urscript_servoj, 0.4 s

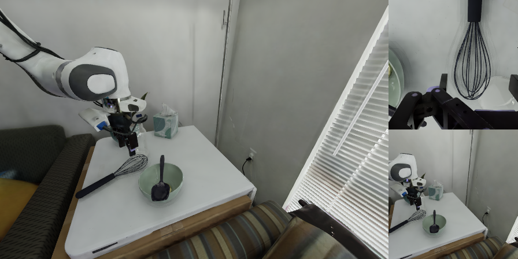R joints 16 44 -3 -97 4 141 17, 658 149 105, 0 0 -100, 14 99 0, 77. Camera 403 -303 439, 77 46 -45, 53 -84 5
servoj([0.2775, 0.7742, -0.0600, -1.6895, 0.0734, 2.4682, 0.3003])
rq_move(31)

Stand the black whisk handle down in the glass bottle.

servoj([0.2696, 0.9016, -0.0556, -1.6131, 0.0891, 2.5083, 0.2947])
rq_move(32)
